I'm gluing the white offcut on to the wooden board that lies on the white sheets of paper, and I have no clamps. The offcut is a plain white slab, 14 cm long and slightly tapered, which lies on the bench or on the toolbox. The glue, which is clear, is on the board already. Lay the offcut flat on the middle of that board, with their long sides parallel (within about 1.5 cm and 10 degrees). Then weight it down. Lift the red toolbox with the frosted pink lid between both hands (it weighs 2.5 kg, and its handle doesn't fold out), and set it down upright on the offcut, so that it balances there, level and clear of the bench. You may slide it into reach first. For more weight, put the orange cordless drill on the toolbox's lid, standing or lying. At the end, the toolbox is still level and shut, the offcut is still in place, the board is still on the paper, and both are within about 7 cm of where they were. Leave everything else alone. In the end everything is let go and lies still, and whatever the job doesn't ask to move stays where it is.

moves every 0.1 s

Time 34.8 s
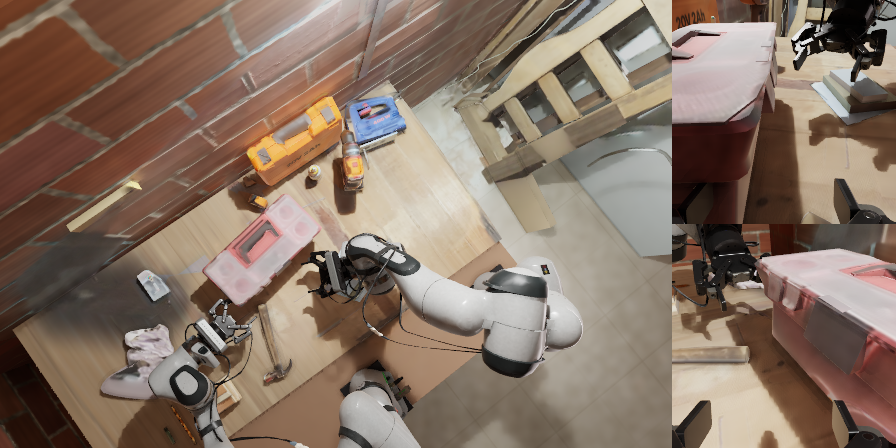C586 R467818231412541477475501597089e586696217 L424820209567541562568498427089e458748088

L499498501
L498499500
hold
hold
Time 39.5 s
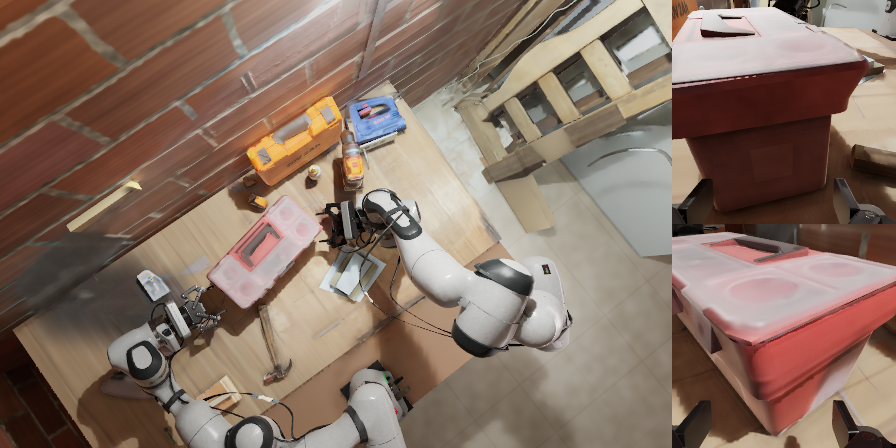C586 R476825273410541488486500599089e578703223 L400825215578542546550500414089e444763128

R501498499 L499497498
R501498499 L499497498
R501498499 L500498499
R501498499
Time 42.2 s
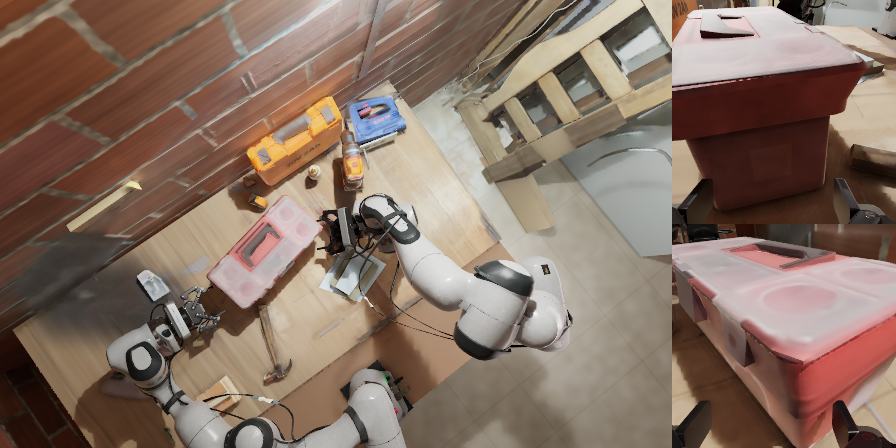C586 R474825266410540483483502598090e578703221 L399825215578543546550500414089e444762127

R484499498502502501500
R487499502502503501500e493507489
R486492501502502501500e497502489
R486485500502502501500
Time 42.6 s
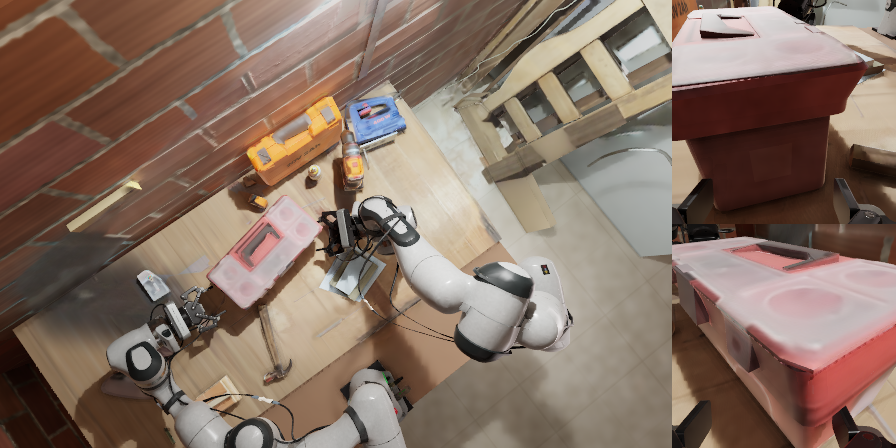C586 R473825266410541484483501599090e578703220 L399825215578543546550500414089e444762127

R485479499
R485473498
R487473494500502503500
R490474490500501503500
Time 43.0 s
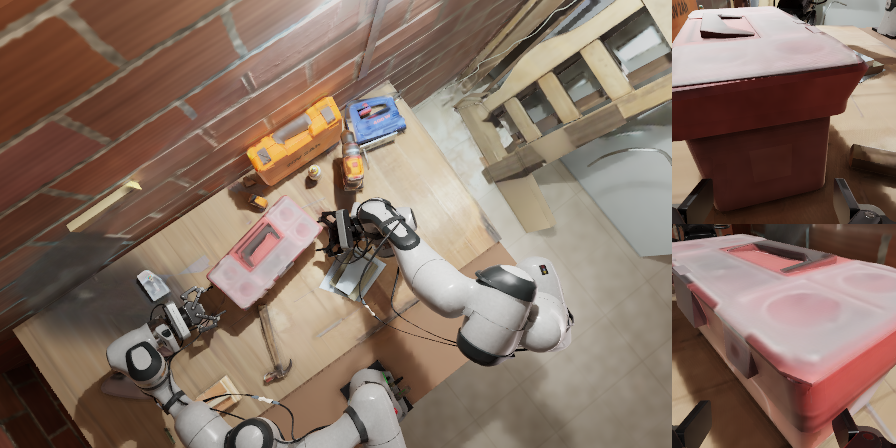C586 R474824265411543486485501599089e580702219 L399825215578543546550500414089e444762127

R493474481500500504500
R496474474500500505500
R500474465500501506500
R502474460501501506500
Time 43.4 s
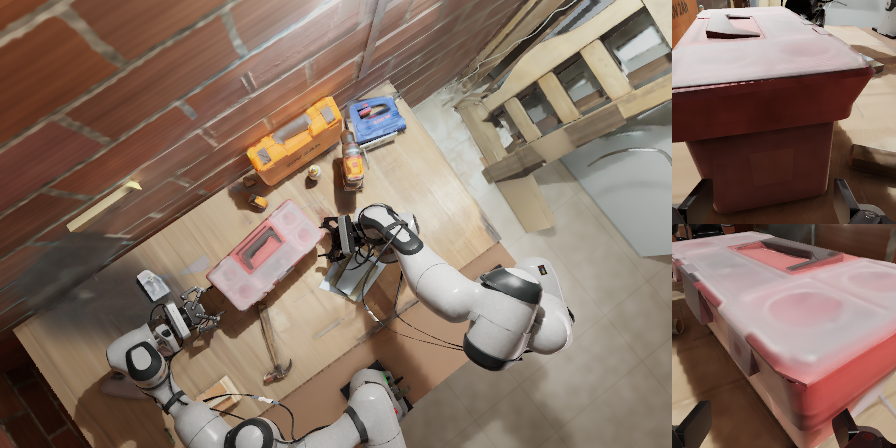C586 R476823260411544486485502599090e582699217 L399825215578543546550500414089e444762127

R503474456502501506500
R502475454502501506500
R500474456502501507500e524483484
R499474459502501507500e522485484
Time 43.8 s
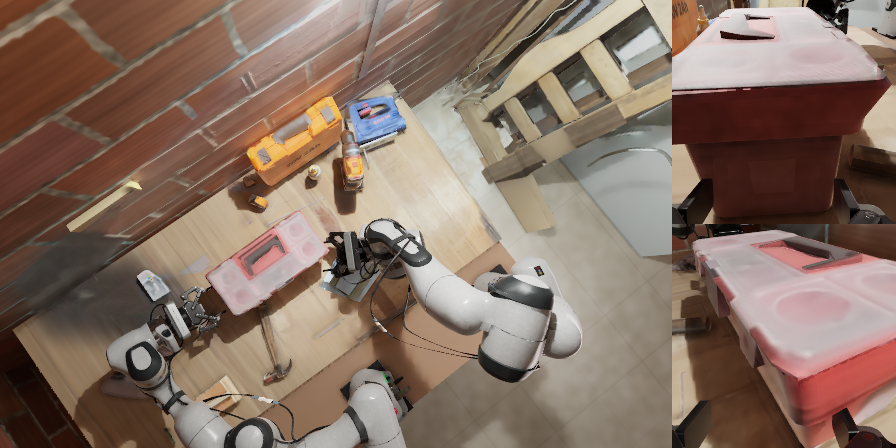C586 R480823247411544486486503599090e587696213 L399825215578543546550500414089e444762127

R496477467503501507500
R493480475503501507500
R492487486503501507500
R492494495503501506500
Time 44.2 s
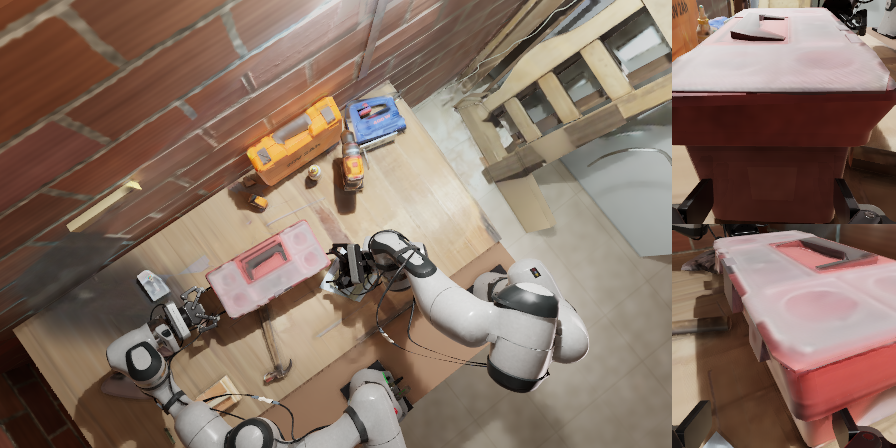C586 R482823239411544486486503599090e589694209 L399825215578543546550500414089e444762127

R493500500503500506500e492508485
R495505502502500505500e487512482
R497508504503500505500
R499511507503501504500
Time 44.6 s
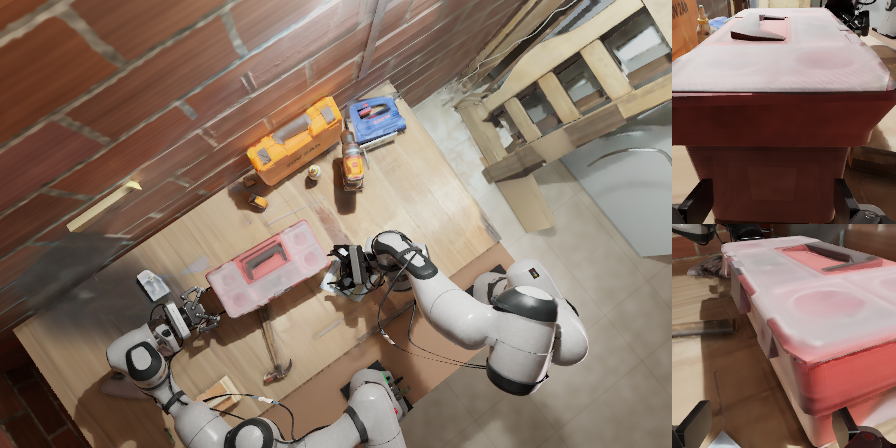C586 R483823237410541485485503599090e589695208 L399825215578543546550500414089e444762127

R505510513503497503500
R511508520503493502500
R519505526503487502500e486511501
R524503531503483501500e484512507
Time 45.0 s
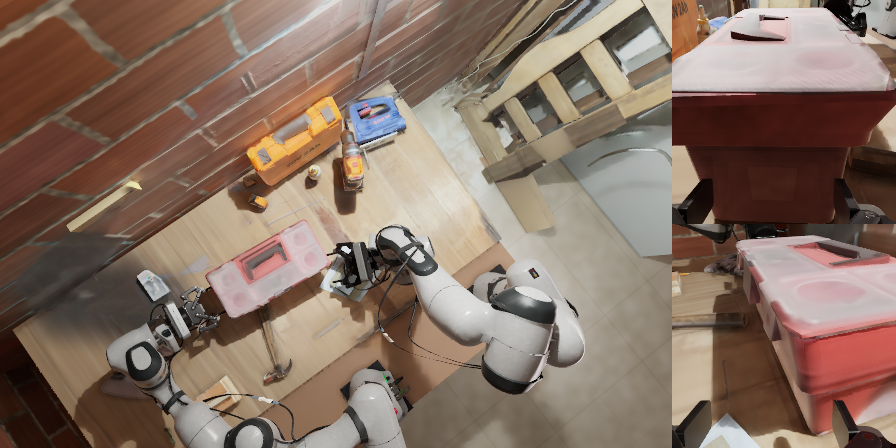C586 R488824239411539477475501597090e587696208 L399825215578543546550500414089e444762127

R515502541503483501500
R503502548503484501500
R486503553504487501500
R473505556505488500500
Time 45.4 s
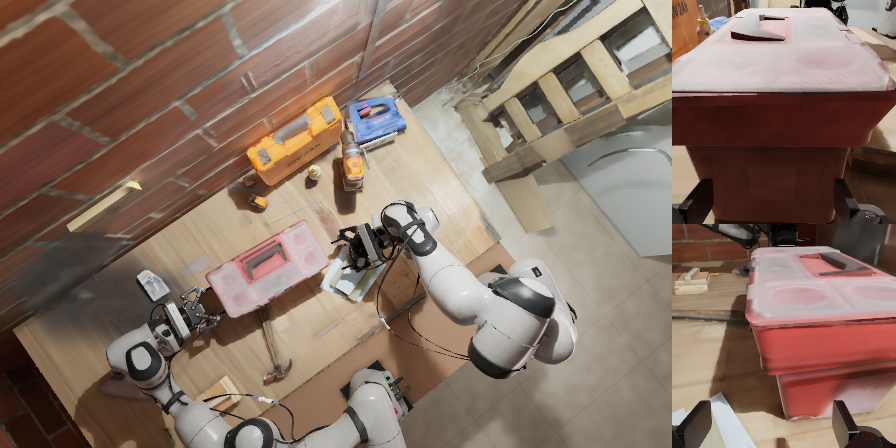C586 R492821250414537464461499592090e584698214 L399825215578543546550500414089e444762127

R469509548505489499500
R470513540505490498500
R477516527504493498500
R484517517503496498500
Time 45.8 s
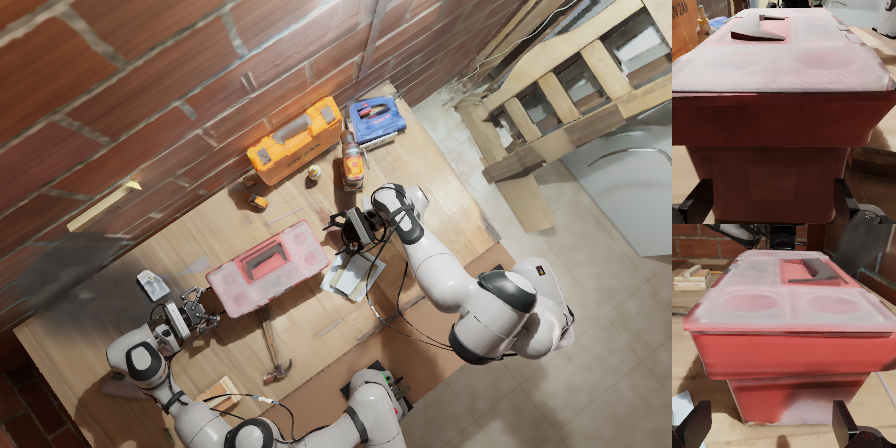C586 R486820260417537459454495589090e577704217 L399825215578543546550500414089e444762127

R489515510502497498500
R492512507501498498500
R492509508
R492508508
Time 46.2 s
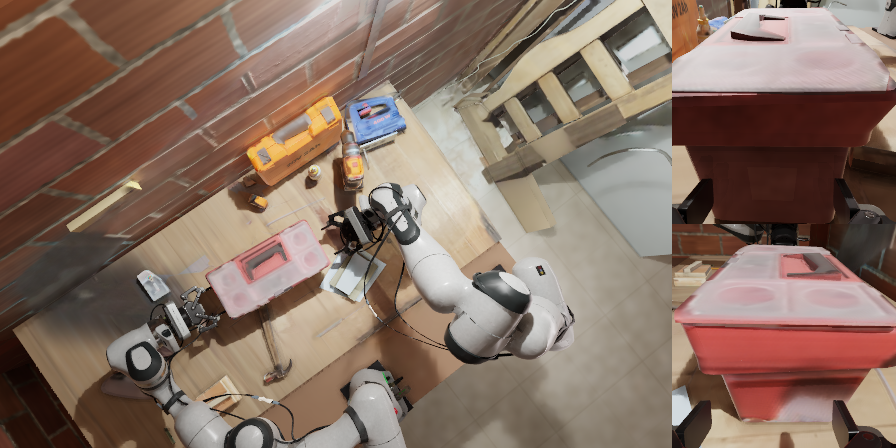C586 R485821260418538458453495588090e575706217 L399825215578543546550500414089e444762127

R493508508
R496508506
R499507504
R500504502
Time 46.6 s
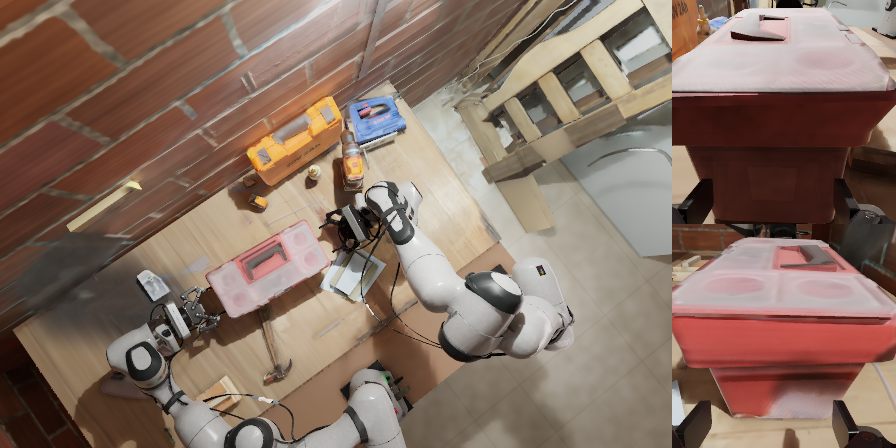C586 R484824262419539457452495587090e573709217 L399825215578543546550500414089e444762127

hold
R500496500
R500495500
R501495500
R501495499
R501495499
R501496498
R501496498
R501496498
R501496498
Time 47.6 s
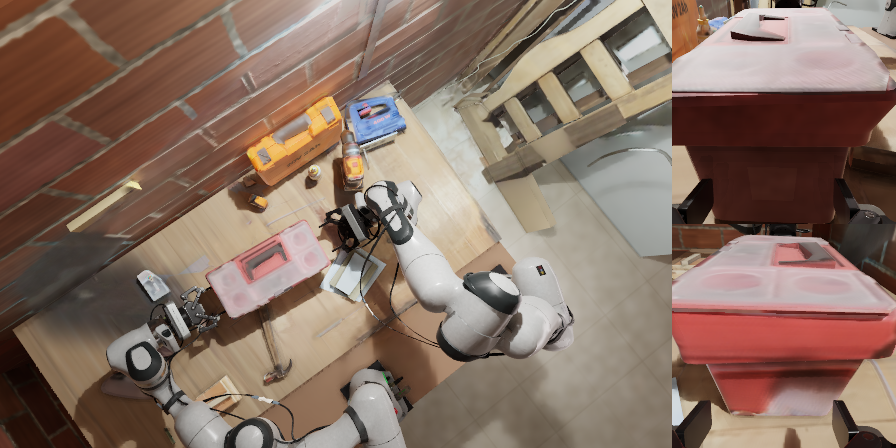C586 R483824263419539457452495587090e572709217 L399825215578543546550500414089e444762127

R501497498
R502498498
R502500498
R502501499
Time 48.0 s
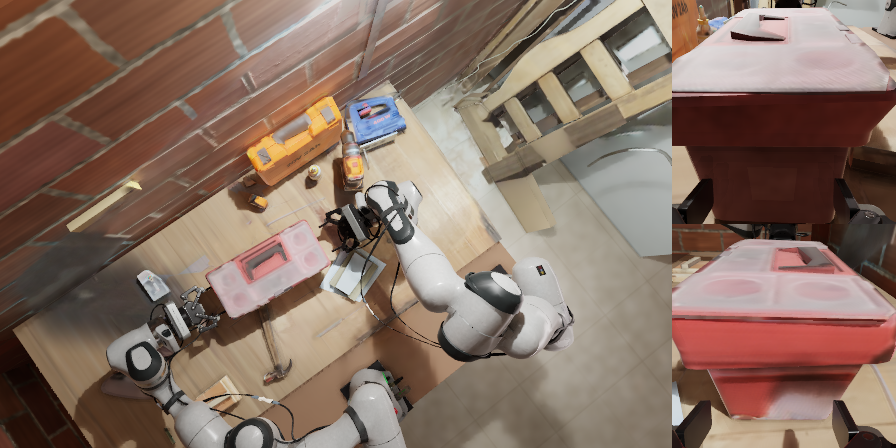C586 R484823262418539457452495588090e573709217 L399825215578543546550500414089e444762127

R502501499
hold
hold
hold
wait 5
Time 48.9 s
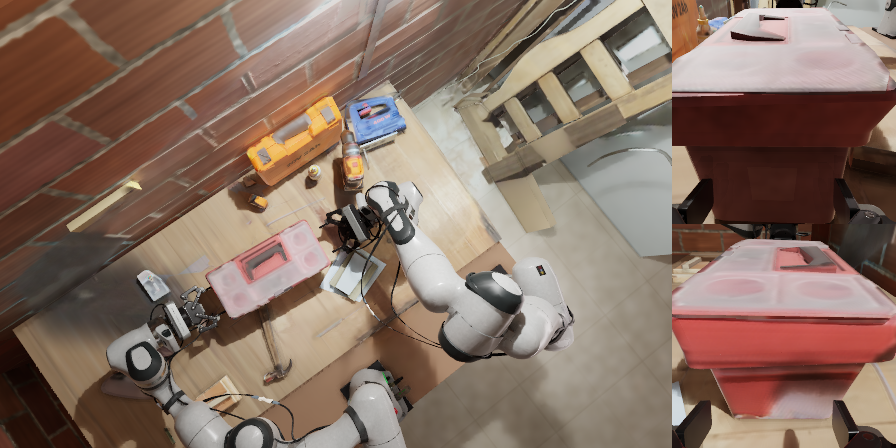C586 R484823262418539457452496588090e573709217 L399825215578543546550500414089e444762127

R495501502502499500476 L501499502500500499476
R489500502502498501476 L504499505501500498476
R481500501503497501476 L508499508501500497478
R474500500503497501492 L509500510501500496495
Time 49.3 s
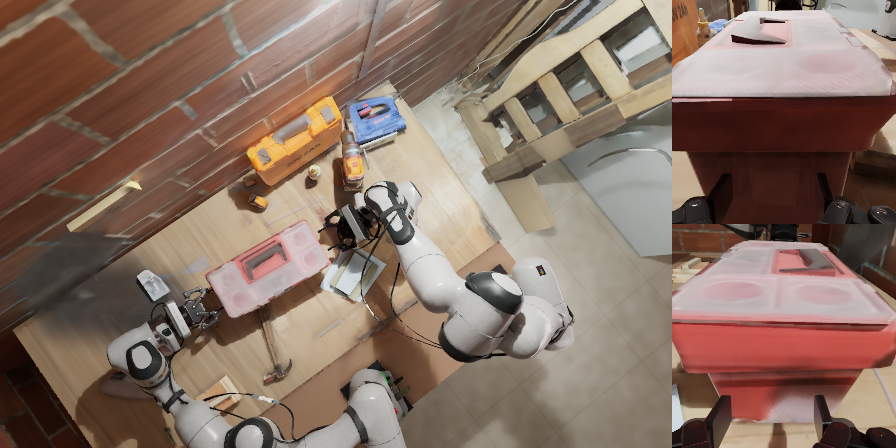C586 R482822262418539457451494587065e573709216 L400824216578542545550500413065e444762127

R475502499503497501500 L509501509501499497500
R477506497 L508502507500499497500e500495499
R479506495 L509500508500499497500e500493499
R480505494500499500500 L511500508500499497500
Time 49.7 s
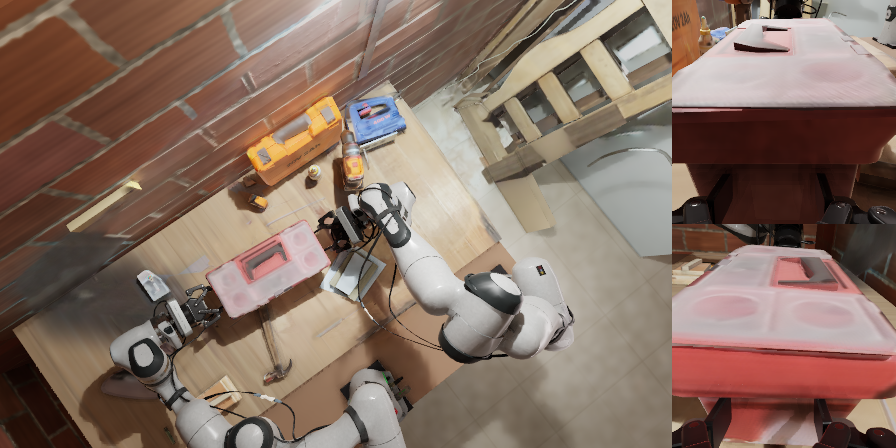C586 R478821260419539456450492586065e573709216 L402824218579539547551500414065e444762127

R478500492499499501500 L516498512500501498500
R474496490498499502500 L520496515500502498500
R470493488497498503500 L523495516500503497500
R468492486497498503500 L525494517501503496500
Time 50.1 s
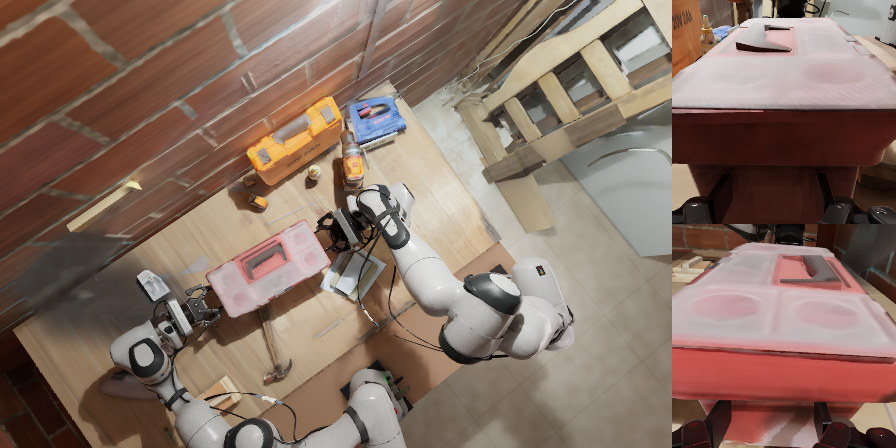C586 R477821260419539456450492586065e573709216 L402824218579540547551500414065e444761127

R465490484497498504500 L526493519501504495500
R463488482496498504500 L528492520502504494500e500492506
R461486481496498505500 L529491521502504494500e500492508
R459484479496497505500 L530490522502505494500
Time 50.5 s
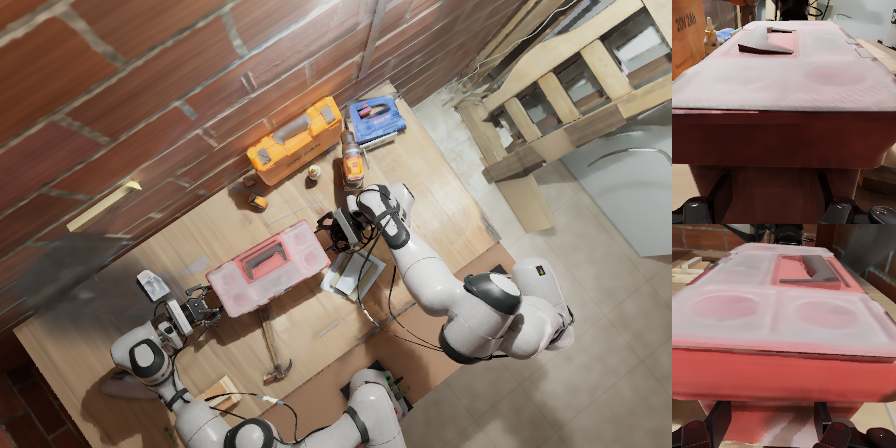C586 R477821260419539456450492586065e573709216 L402823218579539548552500415066e444760127

R458483477496497506500 L531490523502506495500
R458483477496497506500 L531490523502507495500
R458483477496497506500 L530490522502507495500
R459483477496497506500 L529491520502507494500
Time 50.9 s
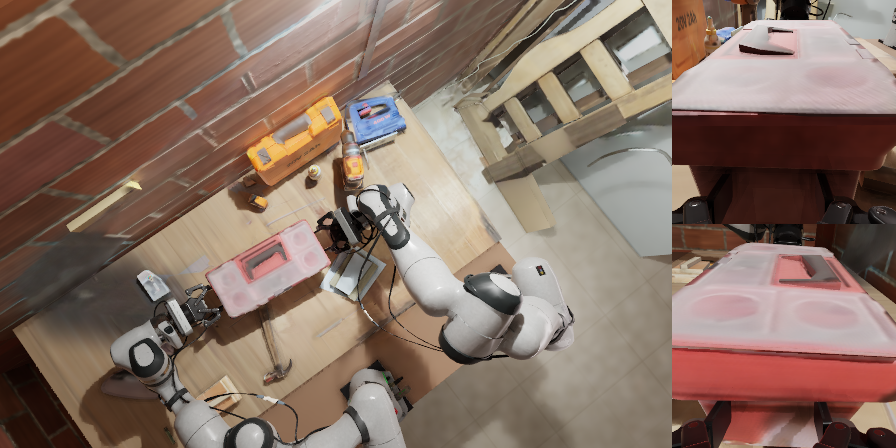C586 R477821260419539457450492586065e573709216 L402823218578539548553499415066e444759127

R459483478496497506500 L528491520502507494500
R459483478496497506500 L528491520502507494500
R459483478496497506500 L528491520502507494500e500497510
R459483478496497506500 L528491520502507494500e500497510
R459483478496497506500 L528491520502507494500
R459483478496497506500 L528491520502507495500
R459483478496497506500 L528491520503507495500
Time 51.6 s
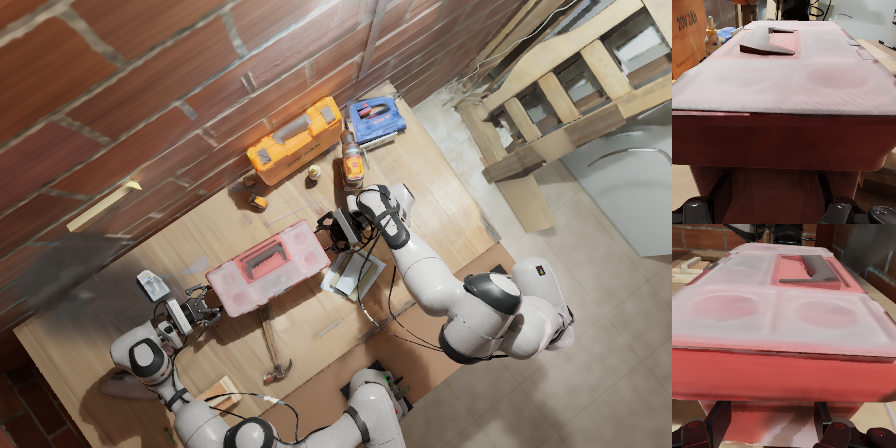C586 R477821260419539457450492586065e573709216 L402823218578539548553499415066e444759127

R459483478496497506500 L528491520503507495500
R459483478496497506500 L528491520503507495500
R460481473495497507500 L527488521503503493500
R461480468495498508500 L525485521502499492500
R457471468494498509500 L524475522503499491500
R456461469493497511500 L525467520503501491500
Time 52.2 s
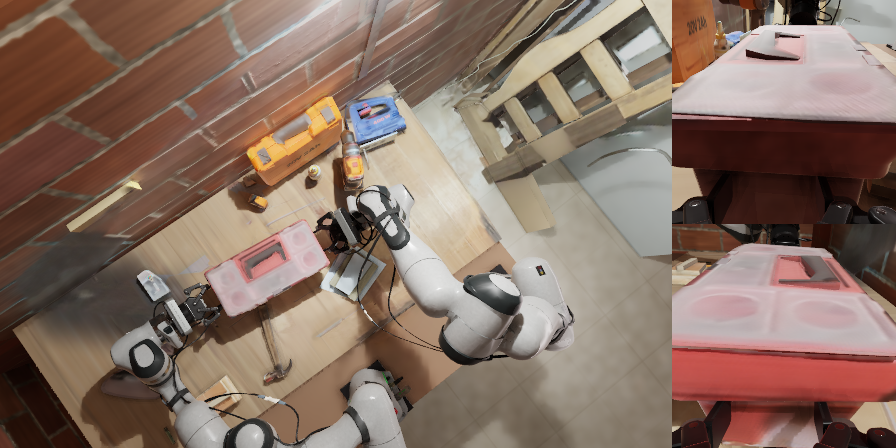C586 R476821260418539458451492587066e573709215 L401822220577538551556500417066e444758126

R456449469493496511500 L526456518503503491500
R457450470493496511500 L527456518503504491500
R457451470494495511500 L528457517502504491500
R456440470494495512500 L529447518503504490500
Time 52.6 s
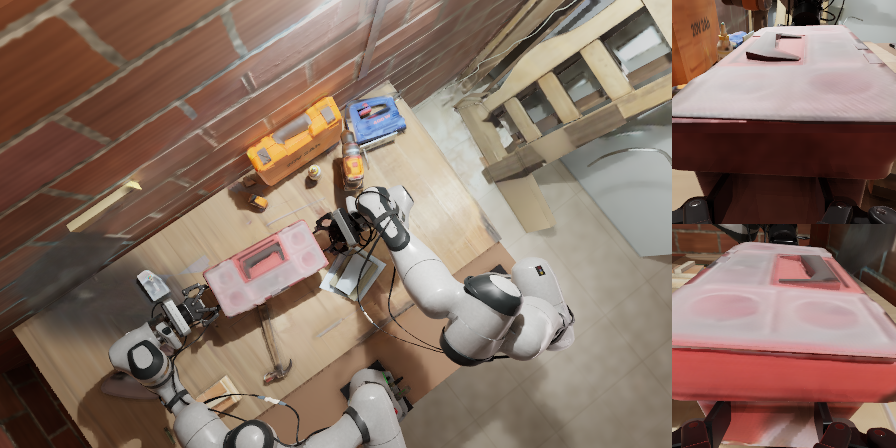C586 R476821259418539458452494588066e573708215 L400820220576538552556500417066e444757126

R457440471495495512500 L530449518503504489500
R457441471495495512500 L531452518503504489500
R458444470495495512500 L532457517502504489500
R460448471494494512500 L533461517502504489500
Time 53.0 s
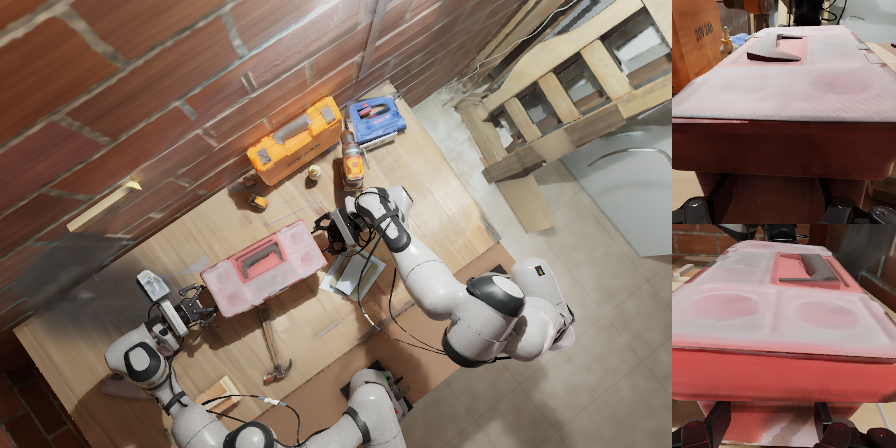C586 R475819259417538458453493588066e574707214 L399817220576539553557502418066e444755126

R462439471494494512500 L533452517502504488500
R462439472494494512500 L533453517502505488500
R463440472494494512500 L532453517502505488500
R463442472494495511500 L532456516502505488500
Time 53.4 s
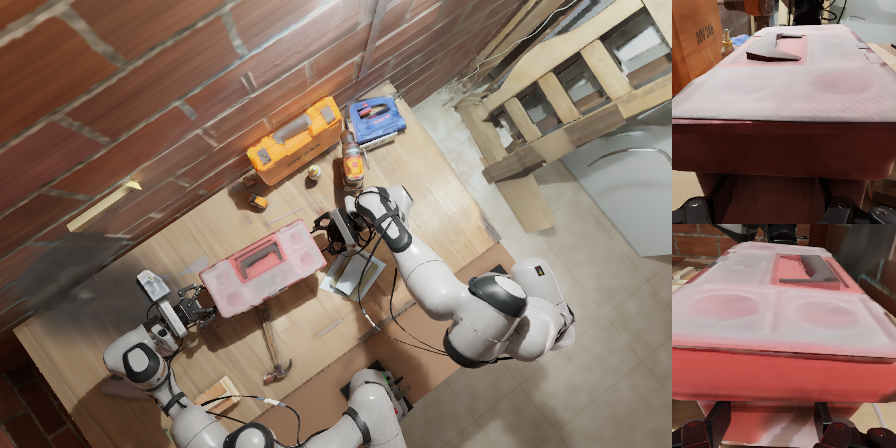C586 R474816259417538458453493588066e575707214 L399816220575539553557502418066e444755125

R464446471494495511500 L532458516502505488500
R465438471494495511500 L531450515502505487500
R465439471494495511500 L531450515502505487500
R465440471494495511500 L530451514502505487500
